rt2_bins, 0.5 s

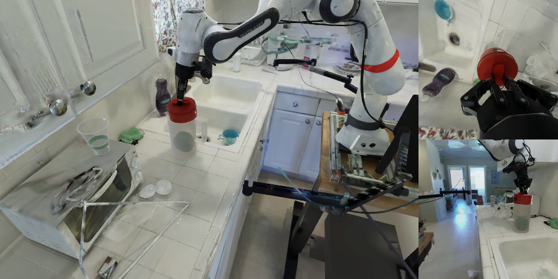R 730 239 275, 19 4 -98, -29 96 -1, 27. Camera 321 1041 780, 26 -74 -62, -94 -33 0

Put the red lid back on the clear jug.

0 128 128 118 129 128 128 255
